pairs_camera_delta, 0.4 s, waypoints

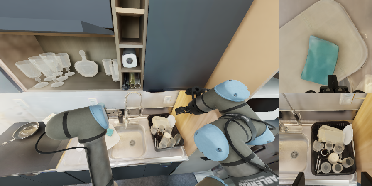R 275 123 567, -8 42 91, 99 -3 10, 88. L -360 359 1009, -4 79 61, -9 -61 78, 1. Camera 1157, 3 -79 -61

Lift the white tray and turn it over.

L: position x=+0 y=+0 z=+0 grip=+67
